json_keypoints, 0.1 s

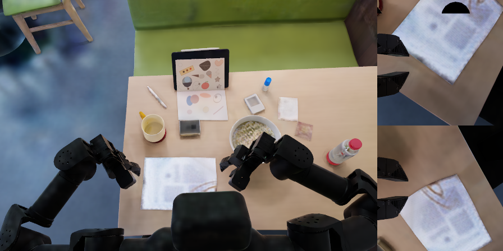R 289 -119 110, -2 24 -97, 57 80 19, 30. L 298 248 69, -3 -21 -98, -52 84 -16, 31. Camera 23 31 1175, 40 -1 -92, -5 -100 -1
{"right": {"points": [291.5, -148.8, 226.3, 275.1, -139.5, 105.2, 303.5, -99.4, 114.7]}, "left": {"points": [301.5, 272.3, 186.0, 284.9, 268.9, 64.5, 311.5, 226.2, 72.7]}}

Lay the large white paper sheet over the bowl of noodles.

{"right": {"points": [280.7, -109.3, 203.7, 270.1, -116.5, 82.0, 284.9, -71.5, 87.4]}, "left": {"points": [292.0, 238.5, 186.1, 283.4, 248.6, 64.4, 294.4, 202.2, 69.2]}}
